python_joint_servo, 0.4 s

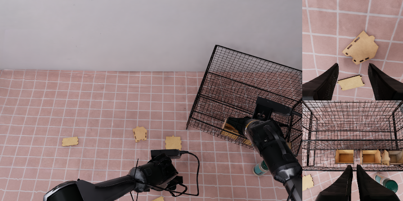R joints 10 79 -59 -21 51 43, 330 -288 187, 43 -17 -88, -38 -93 0, 9. L joints -60 114 -75 -1 55 -63, 187 -18 29, -2 3 -100, 5 -100 -4, 52. Camera 18 8 939, 47 0 -88, 0 -100 1
right.servo_j([0.172, 1.373, -1.022, -0.362, 0.883, 0.757])
right.gripper.move(0.009)
left.servo_j([-1.050, 1.992, -1.304, -0.009, 0.960, -1.095])
left.gripper.move(0.052)

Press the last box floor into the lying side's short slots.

right.gripper.move(0.008)
left.servo_j([-1.145, 1.908, -1.180, -0.022, 0.885, -0.301])
left.gripper.move(0.051)
